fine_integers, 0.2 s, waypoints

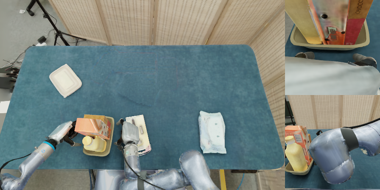R 329 116 44, -6 78 -62, 100 2 -7, 81, tips -21 85 124, -40 156 130, -35 78 85, -49 75 73, -66 69 67. L 319 279 43, -15 -68 -72, 98 -17 -4, 82, tips 0 83 126, 19 154 138, 23 79 99, 39 77 85, 54 69 73. Camera 210 -19 849, 37 2 -93, 3 -100 -1
32859,11592,4431,-16764,-16465,-7343,8088,-2141,8460,12354,-3963,15648,13047,-3539,7768,8519,-4946,7459,7312,-6593,6931,6733,31902,27869,4329,19377,16634,-8261,8236,-23,8274,12562,1856,15377,13768,2339,7868,9874,3867,7663,8487,5360,6898,7300

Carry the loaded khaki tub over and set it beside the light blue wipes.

32568,14381,3976,-16695,-16424,-7306,8039,-2141,8459,12354,-3963,15648,13047,-3539,7768,8518,-4946,7459,7312,-6593,6931,6733,31591,25355,3945,19226,16678,-8291,8051,-22,8264,12568,1857,15387,13766,2339,7868,9874,3867,7663,8486,5360,6898,7300
